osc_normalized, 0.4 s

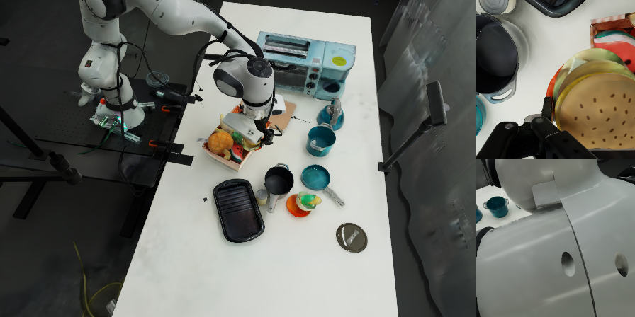R 586 -178 212, 0 3 -100, -87 50 1, 72. Camera 623 -842 1112, -8 54 -84, 99 15 1

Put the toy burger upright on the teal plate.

[0.019, 0.267, 0.048, -0.003, 0.000, -0.003, 0.27]
